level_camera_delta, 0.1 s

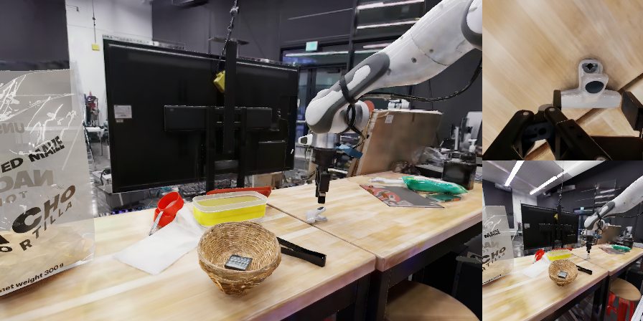R 270 272 863, 0 100 -1, -15 -1 -99, 64. Camera 345, 1 18 98, 100 -4 0

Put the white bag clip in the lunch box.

R504521492500498500501
